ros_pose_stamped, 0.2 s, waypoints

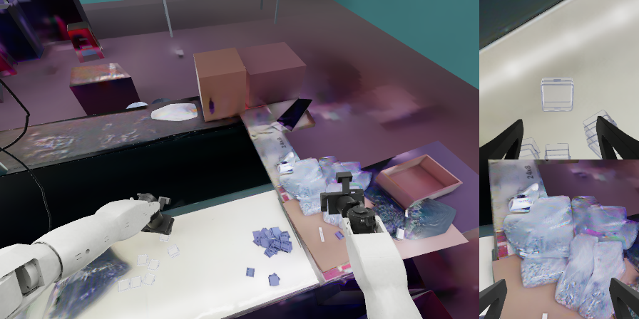R 597 -281 260, 79 -7 -60, 2 -99 14, 89. L 537 367 70, 1 -1 -100, -17 -99 1, 64. Base. Camera 161 59 980, 63 0 -77, 0 -100 0
right_pose: {position: {x: 0.5970, y: -0.2811, z: 0.2599}, orientation: {x: 0.895, y: 0.041, z: 0.440, w: 0.061}}
right_gripper: {position: 0.0890}
left_pose: {position: {x: 0.5375, y: 0.3668, z: 0.0700}, orientation: {x: 0.996, y: -0.085, z: 0.003, w: 0.006}}
left_gripper: {position: 0.0636}
base: {forward: 0.0000, left: 0.0000, turn_left: 0.000}

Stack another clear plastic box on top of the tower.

left_pose: {position: {x: 0.5322, y: 0.3677, z: 0.0519}, orientation: {x: 0.996, y: -0.085, z: 0.001, w: 0.003}}
left_gripper: {position: 0.0643}
base: {forward: -0.0002, left: -0.0001, turn_left: 0.001}
